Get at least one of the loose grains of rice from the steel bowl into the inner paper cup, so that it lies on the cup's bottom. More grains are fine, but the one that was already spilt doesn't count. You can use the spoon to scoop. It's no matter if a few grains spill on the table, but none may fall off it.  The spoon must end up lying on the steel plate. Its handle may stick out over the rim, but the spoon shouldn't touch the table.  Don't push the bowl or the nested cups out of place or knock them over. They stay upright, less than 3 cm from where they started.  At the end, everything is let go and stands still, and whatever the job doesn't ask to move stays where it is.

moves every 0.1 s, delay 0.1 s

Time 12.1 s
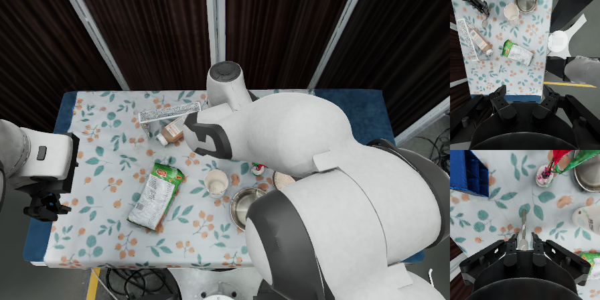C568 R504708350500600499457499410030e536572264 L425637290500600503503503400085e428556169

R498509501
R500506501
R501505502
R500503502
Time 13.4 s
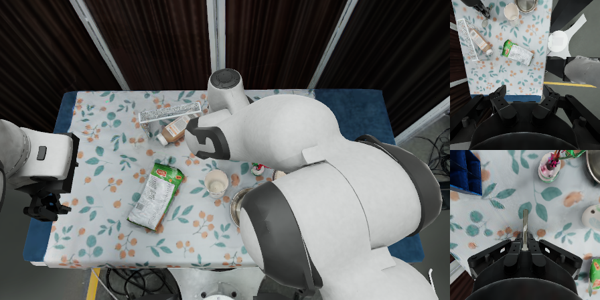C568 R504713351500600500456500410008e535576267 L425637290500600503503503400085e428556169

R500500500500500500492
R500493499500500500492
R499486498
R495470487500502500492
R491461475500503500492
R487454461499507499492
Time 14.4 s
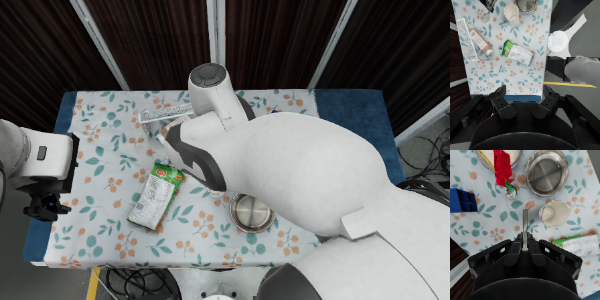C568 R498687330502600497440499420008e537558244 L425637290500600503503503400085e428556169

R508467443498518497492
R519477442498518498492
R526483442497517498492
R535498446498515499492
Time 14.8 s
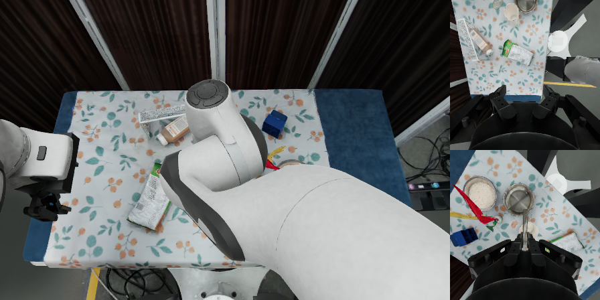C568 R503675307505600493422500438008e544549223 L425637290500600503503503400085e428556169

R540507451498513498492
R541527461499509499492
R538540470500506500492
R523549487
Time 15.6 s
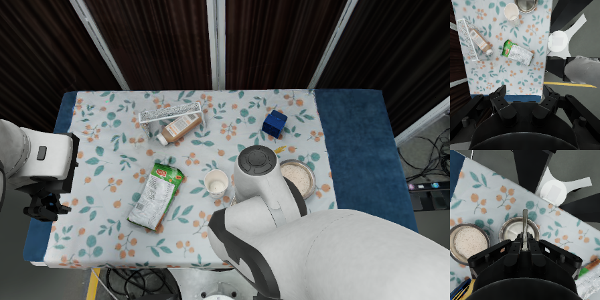C568 R523699287506599489412500453008e546548222 L425637290500600503503503400085e428556169

hold
hold
hold
R503505500
R507510501
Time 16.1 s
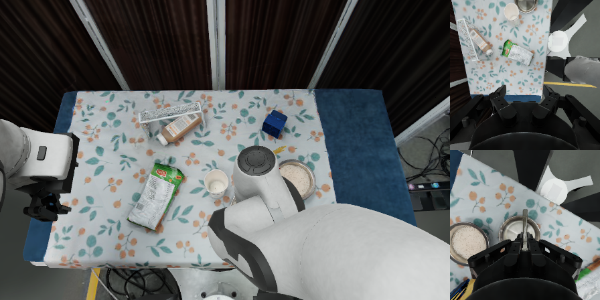C568 R523700287506599489412500453008e546549225 L425637290500600503503503400085e428556169

R509520501
R509525502
R504521501
R501514502
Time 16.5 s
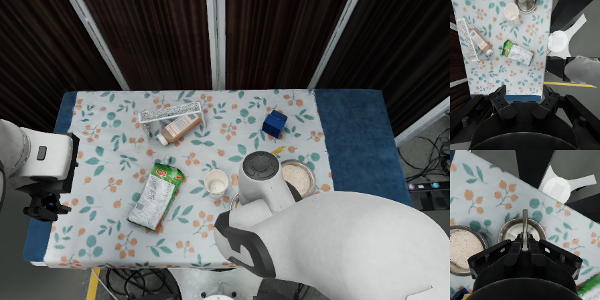C568 R526707287506599489411500453008e544551231 L425637290500600503503503400085e428556169

R500507502
R500506501
R501504500
hold
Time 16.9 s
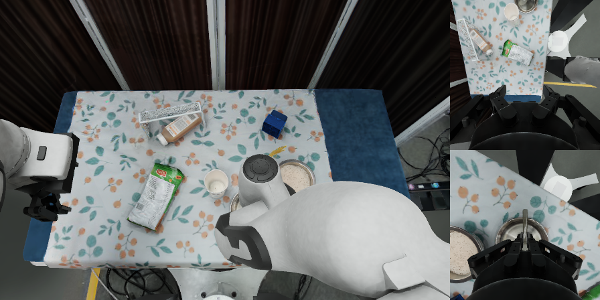C568 R526711287506599489412500453008e543553236 L425637290500600503503503400085e428556169

hold
hold
R500499501500500500514
R500499501500500500513
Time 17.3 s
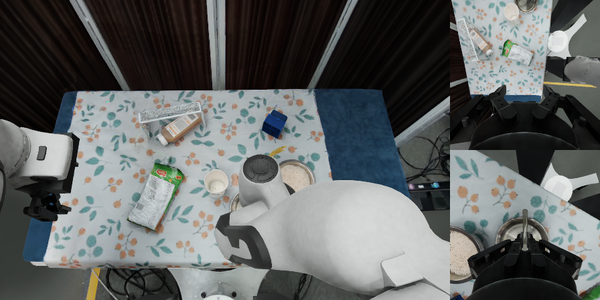C568 R526711288506599489412500453008e543553236 L425637290500600503503503400085e428556169

R500499500500500500513
hold
R500491499
R500481499
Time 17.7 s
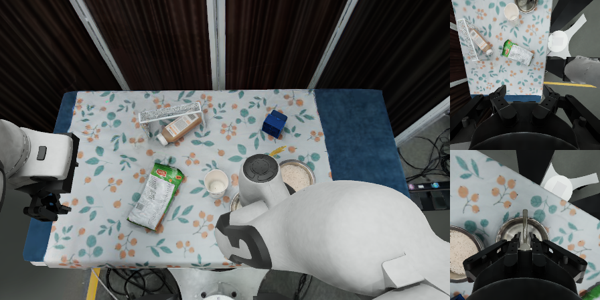C568 R526710288506599489412500453021e543552234 L425637290500600503503503400085e428556169

R495462498
R489450496
R487458496
R489472496
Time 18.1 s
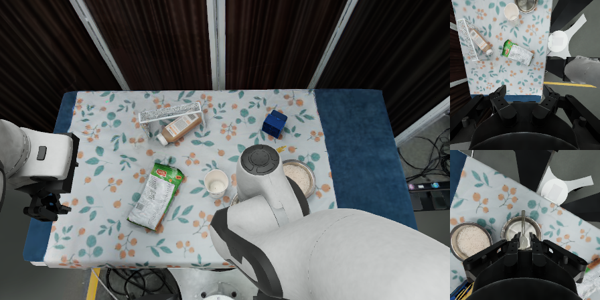C568 R523695287506599490412500453021e547548220 L425637290500600503503503400085e428556169

R495493498
R498499500
hold
hold
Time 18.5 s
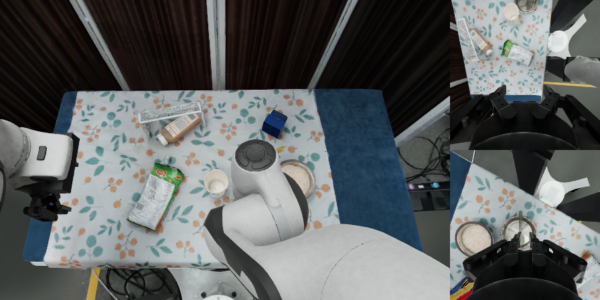C568 R521690287506599489412500453021e549547214 L425637290500600503503503400085e428556169

hold
hold
hold
hold
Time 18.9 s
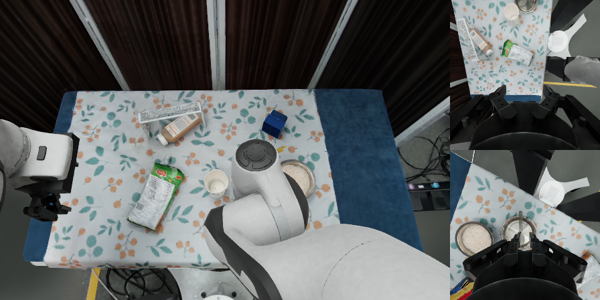C568 R521690287506599489412500453021e549547214 L425637290500600503503503400085e428556169

hold
hold
hold
hold
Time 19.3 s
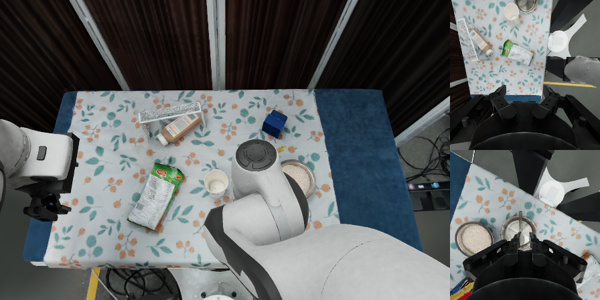C568 R521690287506599489412500453021e549547214 L425637290500600503503503400085e428556169

hold
hold
hold
hold
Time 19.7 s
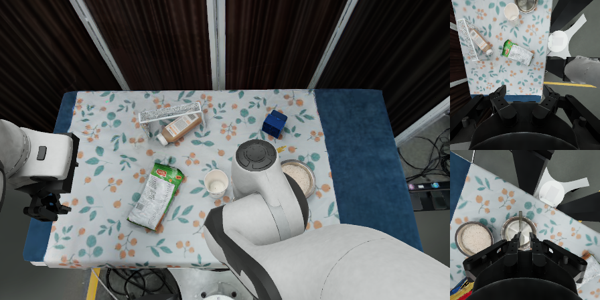C568 R521691287506599489412500453021e549547214 L425637290500600503503503400085e428556169

done
